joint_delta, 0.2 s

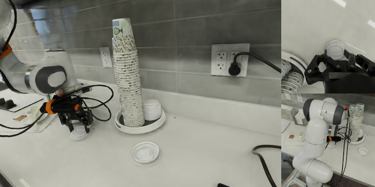R joints 2 19 11 -139 -9 159 -10, 474 121 17, 0 0 -100, -52 86 1, 73. Camera 215 -515 423, 67 64 -39, 65 -75 -11

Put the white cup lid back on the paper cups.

R499496501495501501499460
